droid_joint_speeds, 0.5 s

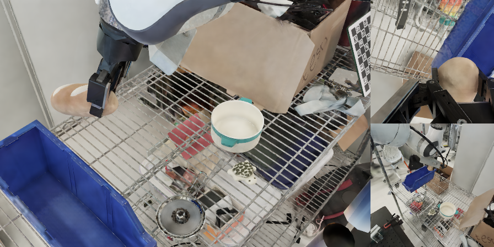R joints 5 43 14 -79 7 135 -23, 755 254 244, 17 31 -94, -56 81 17, 49. Camera 293 483 718, 50 -46 -73, -68 -74 0

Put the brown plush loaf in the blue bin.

[0.67, 0.08, -0.40, -0.10, -0.23, 0.36, 1.21, 0.90]
